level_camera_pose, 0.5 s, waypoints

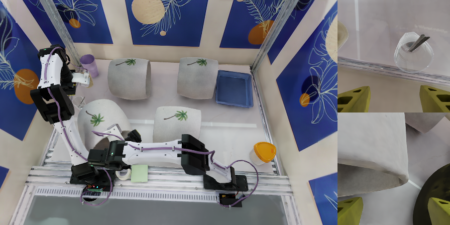R -172 764 330, -2 62 78, 82 -44 37, 64. L -489 780 611, -10 99 7, 14 8 -99, 48. Camera 930, 1 86 51, 100 -1 0
R457691332498562578582456537064 L378695403490599507514508401048

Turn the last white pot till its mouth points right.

R459689334502557582580450534064 L379697400491600499513500401048
